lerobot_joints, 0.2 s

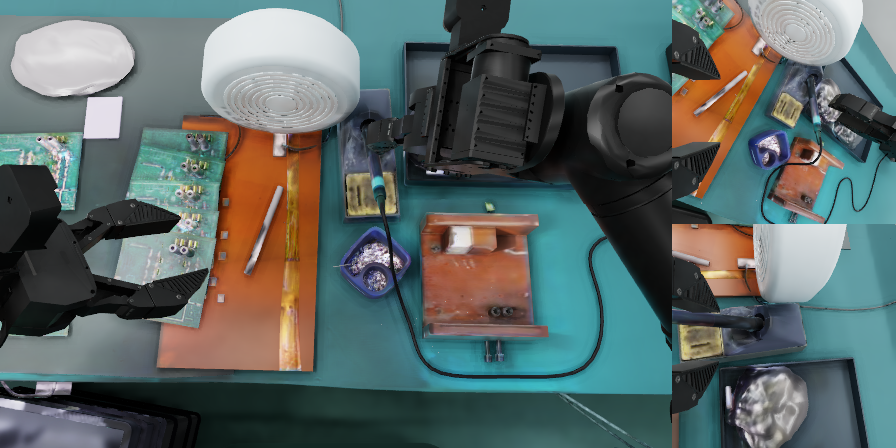R joints -58 -28 44 -82 -138 46 -85, 553 -85 145, 29 19 -94, -7 -97 -22, 47. L joints -91 82 -83 -132 82 50 -14, 406 153 203, 34 -57 -75, -86 -51 0, 60. Camera 273 -3 753, 28 0 -96, 1 -100 1
{"right_j1.pos": -58.5, "right_j2.pos": -27.5, "right_j3.pos": 44.1, "right_j4.pos": -82.4, "right_j5.pos": -137.8, "right_j6.pos": 45.9, "right_j7.pos": -84.7, "right_grip.pos": 44, "left_j1.pos": -90.7, "left_j2.pos": 82.4, "left_j3.pos": -83.0, "left_j4.pos": -131.7, "left_j5.pos": 81.6, "left_j6.pos": 49.9, "left_j7.pos": -14.2, "left_grip.pos": 56}

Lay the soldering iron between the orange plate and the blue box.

{"right_j1.pos": -59.9, "right_j2.pos": -25.7, "right_j3.pos": 45.0, "right_j4.pos": -79.9, "right_j5.pos": -138.2, "right_j6.pos": 45.8, "right_j7.pos": -85.2, "right_grip.pos": 42, "left_j1.pos": -90.7, "left_j2.pos": 82.4, "left_j3.pos": -83.0, "left_j4.pos": -131.7, "left_j5.pos": 81.6, "left_j6.pos": 49.9, "left_j7.pos": -14.2, "left_grip.pos": 56}
